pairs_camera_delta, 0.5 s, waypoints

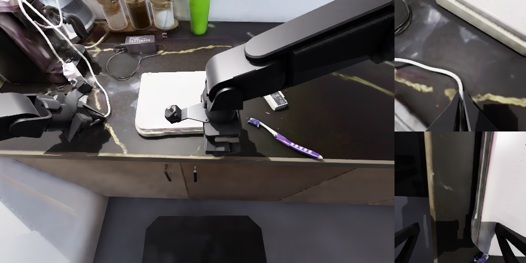R 45 7 418, 1 50 87, -5 -86 50, 100. L -264 -36 479, 40 -3 92, 67 69 -27, 5. Base. Camera 407, -1 -50 -86

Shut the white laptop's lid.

R: position x=+1 y=+1 z=+4 rotation rx=+0.0 ry=+0.2 rz=+0.8 | L: position x=-8 y=-8 z=+2 rotation rx=+0.6 ry=-1.4 rz=-1.8 grip=-4
